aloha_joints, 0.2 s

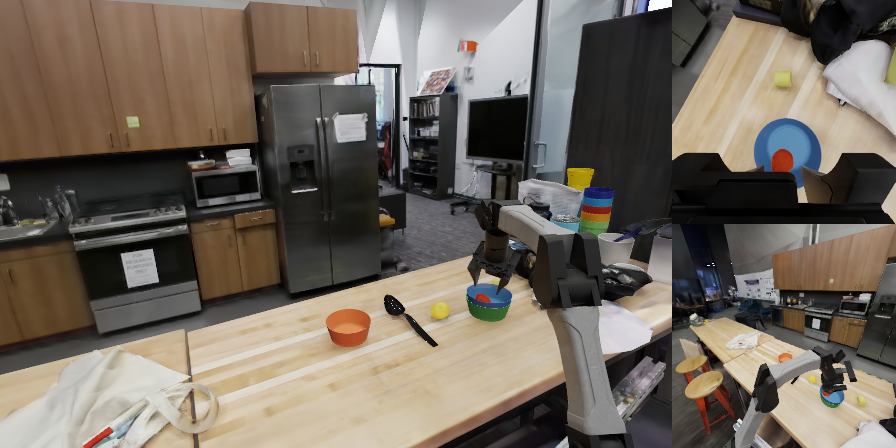R joints -25 120 123 -66 11 39, 430 -203 92, 33 -35 -88, -89 -43 -16, 57. Camera -213 547 572, 87 -41 -29, -44 -90 -6
[-0.431, 2.103, 2.154, -1.154, 0.186, 0.681, 0.77]

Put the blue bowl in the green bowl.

[-0.434, 2.108, 2.141, -1.140, 0.173, 0.682, 0.77]
